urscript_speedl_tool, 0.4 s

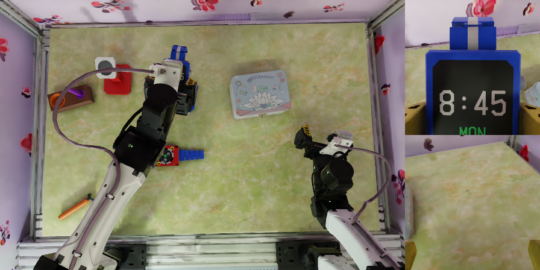R 364 777 83, 19 41 89, 97 4 -22, 93. L -69 639 201, 17 58 80, 98 -4 -18, 66. Camera 862, 0 100 9, 100 0 0

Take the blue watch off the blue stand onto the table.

speedl(in_tool([-0.042, -0.036, -0.044, 0.16, -0.13, 0.08]), a=5) # right
rq_move(0) # right
speedl(in_tool([-0.010, 0.037, -0.037, -0.17, -0.01, -0.15]), a=5) # left
rq_move(113) # left
